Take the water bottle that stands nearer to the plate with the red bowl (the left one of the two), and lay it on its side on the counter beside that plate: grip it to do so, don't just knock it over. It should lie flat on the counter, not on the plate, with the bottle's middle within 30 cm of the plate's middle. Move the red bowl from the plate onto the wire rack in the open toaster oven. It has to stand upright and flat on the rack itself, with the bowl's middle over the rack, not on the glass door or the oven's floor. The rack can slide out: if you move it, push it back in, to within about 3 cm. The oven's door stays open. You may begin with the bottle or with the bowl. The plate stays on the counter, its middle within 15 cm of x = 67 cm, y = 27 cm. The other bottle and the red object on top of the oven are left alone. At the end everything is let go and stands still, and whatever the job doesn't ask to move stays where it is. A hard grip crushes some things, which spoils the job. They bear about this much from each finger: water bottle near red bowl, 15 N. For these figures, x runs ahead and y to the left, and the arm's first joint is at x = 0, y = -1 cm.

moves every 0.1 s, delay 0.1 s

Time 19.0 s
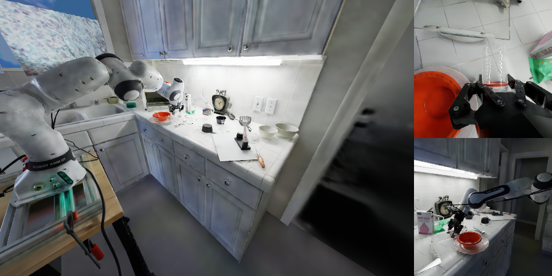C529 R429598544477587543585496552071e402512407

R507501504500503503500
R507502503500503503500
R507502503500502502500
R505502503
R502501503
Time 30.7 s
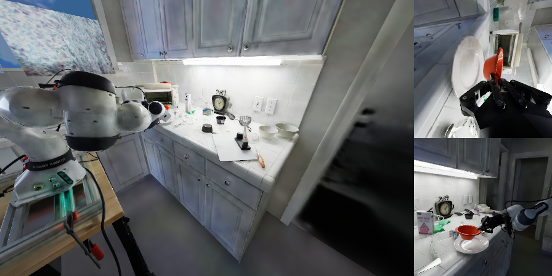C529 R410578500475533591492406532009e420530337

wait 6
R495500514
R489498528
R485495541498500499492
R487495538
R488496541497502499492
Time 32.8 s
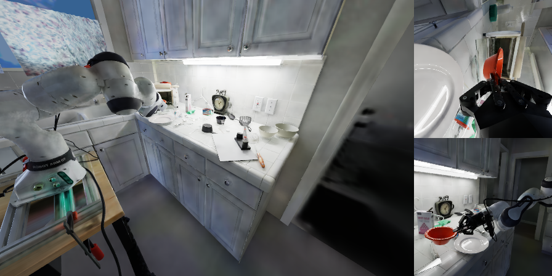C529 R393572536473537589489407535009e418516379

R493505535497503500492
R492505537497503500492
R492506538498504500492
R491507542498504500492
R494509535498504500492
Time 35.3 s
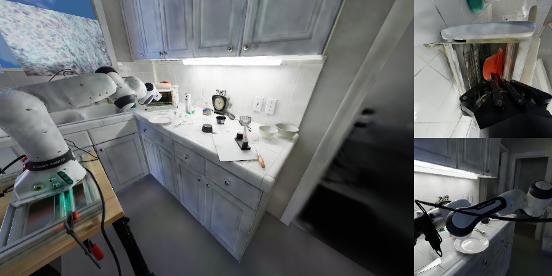C529 R365567596475537590490407535008e380528429

R503536509497501500492
R501536509497501500492
R502535506497501500492
R503535504497501500492
R505535501497501500492
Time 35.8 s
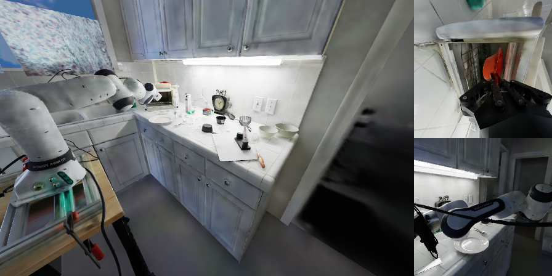C529 R364568599475537590490407535008e376530431

R505533500497500500492
R505533499497500500492
R504533499497500500492
R503529499
R502520500
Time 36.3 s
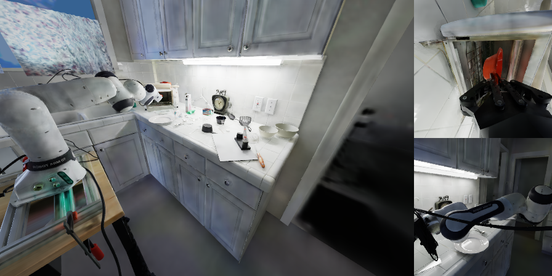C529 R365572599476538589489408537008e375533432

R501509500
hold
R500502499
R500502499
R500502499
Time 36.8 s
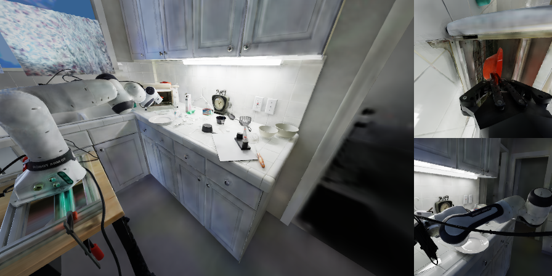C529 R366576599476538589490408537008e374535432

R500502499
R500502499
R500502499
R500502499
R500502499
R500502499
R500502499499500500521
R500502499499500500521
R500501499499500500520
R501496500500501500511
R500493501
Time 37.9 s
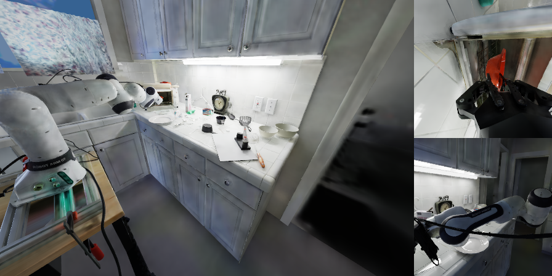C529 R366578599475540588489408539028e375535432

R500493501
R500493501
R500493501
R500494500
R500496500
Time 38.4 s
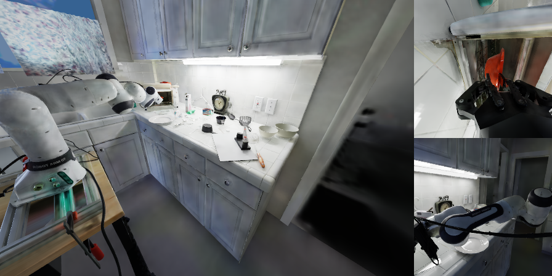C529 R366577599476540588489408538029e375535432

hold
hold
R502497490
R504491480
R507486467
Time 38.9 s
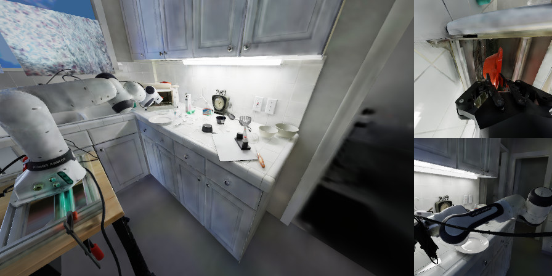C529 R366575599477539589490408538029e376533432

R510482457
R510482451498497500500
R505487458498497500500
R500489460498497500500
R495489465499497500500
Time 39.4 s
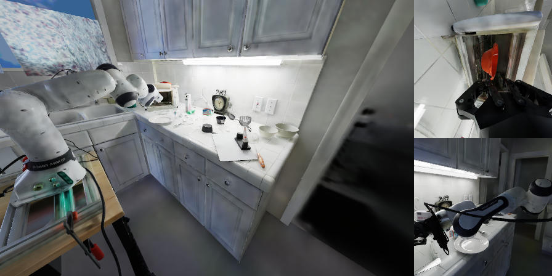C529 R373570587478538590491408537029e387522424

R493488469499497500500
R493487472499497500500
R493486476
R493485480
R492485483
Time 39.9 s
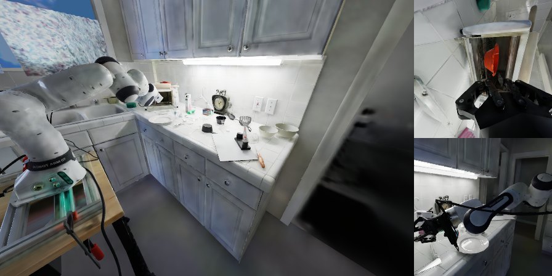C529 R374569579478540589491408539029e393516418

R491485486
R490484487
R490484487501497500500
R490484490502497500500
R490484492502497500500
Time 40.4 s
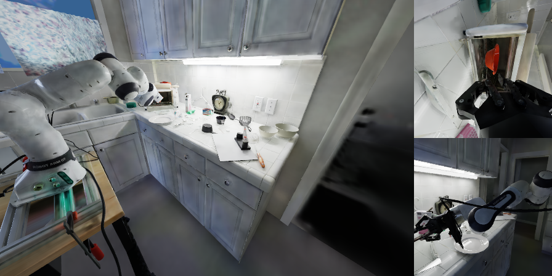C529 R375568575478541589491409539029e395513415

R489485495502498500500
R489486497502498500500
R488486498502497500500
R489486498
R491488499
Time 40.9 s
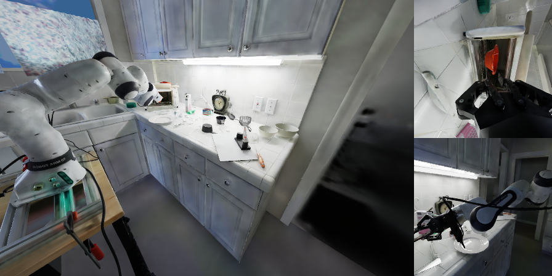C529 R374566574477540589491408539029e396511414

R495492498
R498497499
hold
hold
hold
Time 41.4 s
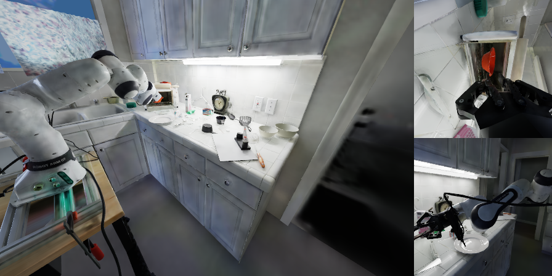C529 R373564573476539589490408537029e396511413

hold
hold
hold
hold
hold
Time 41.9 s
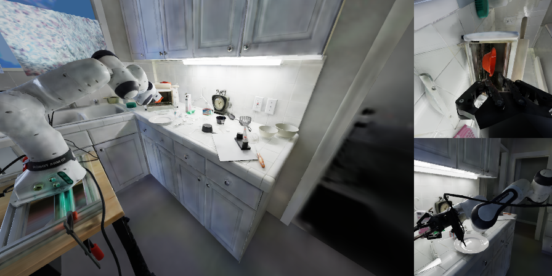C529 R373564573475539589490408538029e396511413

hold
hold
hold
hold
hold
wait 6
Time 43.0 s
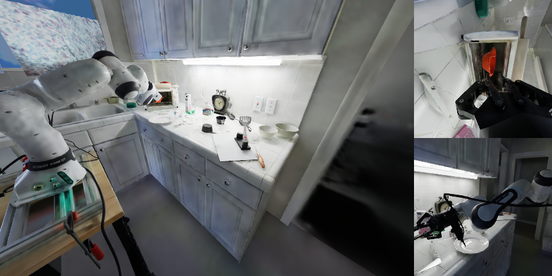C529 R373564574475539589490408538029e396511413

done
